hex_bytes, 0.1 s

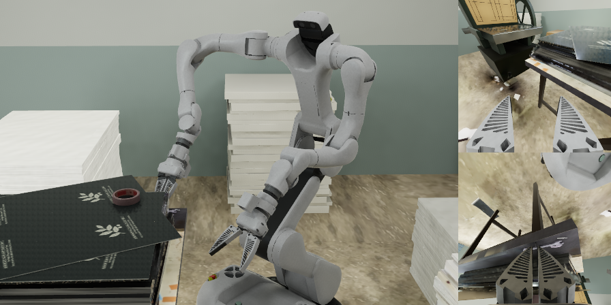R -269 855 1777, -34 73 -60, 87 0 -49, 11. L -7 842 1353, -56 63 -55, -70 -1 71, 119. Base. Camera 880, 0 34 94, 100 0 0

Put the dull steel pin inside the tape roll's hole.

80E80480F800800800E8680080080080080080002A800800800
